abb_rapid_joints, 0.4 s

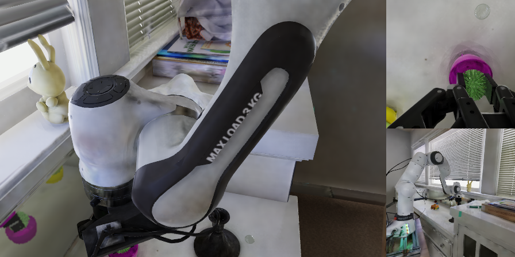R joints 14 26 4 -120 -21 151 71, 582 179 54, 14 -10 -99, 57 82 0, 29. Camera 273 451 546, 42 -74 -52, -87 -49 0
MoveAbsJ [13.9,26.4,4.2,-119.8,-20.9,150.8,71.1], vmax, fine, tool0;
g_MoveTo 29.3;

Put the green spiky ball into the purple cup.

MoveAbsJ [13.9,26.4,4.2,-120.0,-21.0,151.1,70.6], vmax, fine, tool0;
g_MoveTo 54.7;
